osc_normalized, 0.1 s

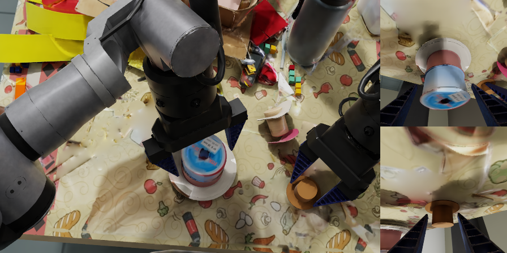R 308 -185 19, -35 36 -86, -71 -71 -1, 53. L 340 -4 77, -27 -17 -95, 49 -87 2, 97. Camera 136 5 835, 32 2 -95, 6 -100 0

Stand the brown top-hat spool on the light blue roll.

[-0.001, 0.004, 0.002, 0.005, -0.005, -0.004, 0.61, 0.022, 0.018, 0.054, 0.004, -0.007, 0.002, -0.99]
